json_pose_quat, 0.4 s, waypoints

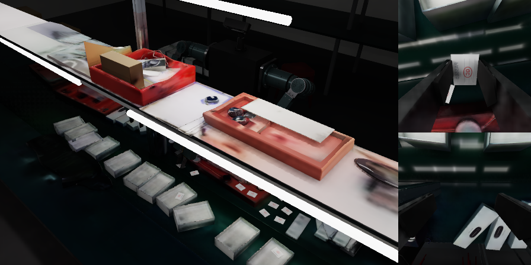R 434 -415 163, 4 2 -100, 1 -100 -2, 80. L 455 -29 67, 34 -5 -94, -16 -99 0, 32. Camera 1503 1042 1302, -62 -55 -56, -67 75 0
{"right": {"position": [0.434, -0.415, 0.163], "rotation": [0.010, -1.000, -0.004, -0.018], "gripper": 0.080}, "left": {"position": [0.455, -0.029, 0.067], "rotation": [0.013, 0.981, -0.082, 0.176], "gripper": 0.032}}

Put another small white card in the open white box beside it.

{"right": {"position": [0.434, -0.416, 0.163]}, "left": {"position": [0.460, -0.031, 0.075], "rotation": [0.014, 0.980, -0.082, 0.178], "gripper": 0.029}}
